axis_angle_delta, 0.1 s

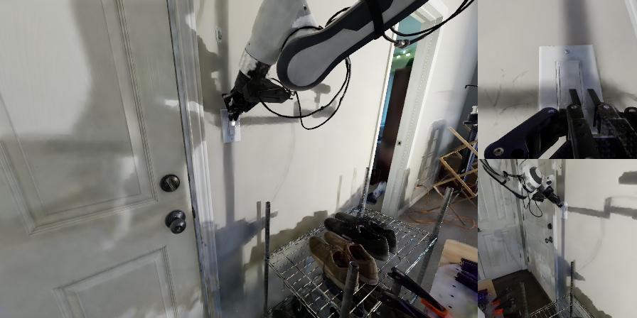R 656 216 465, 71 -4 -70, 9 100 3, 14. Camera 144 554 476, 79 -55 -26, -58 -82 -4

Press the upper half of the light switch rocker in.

position: -6.4 -0.1 4.3; rotation: -0.94 0.25 -0.23 1.7; gripper: 5.5
